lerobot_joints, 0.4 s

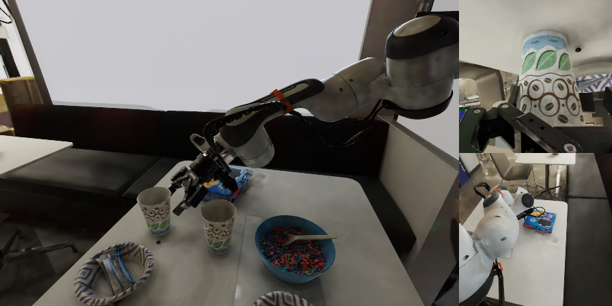R joints -39 86 58 -84 -13 158 -82, 758 189 79, 31 74 -59, -91 40 3, 88. Camera 330 500 461, 53 -74 -41, -82 -58 -1
{"j1.pos": -39.3, "j2.pos": 86.4, "j3.pos": 58.1, "j4.pos": -84.5, "j5.pos": -13.5, "j6.pos": 158.2, "j7.pos": -82.1, "grip.pos": 100}

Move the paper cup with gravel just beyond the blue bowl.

{"j1.pos": -35.0, "j2.pos": 88.4, "j3.pos": 57.8, "j4.pos": -78.9, "j5.pos": -12.1, "j6.pos": 158.6, "j7.pos": -83.8, "grip.pos": 100}
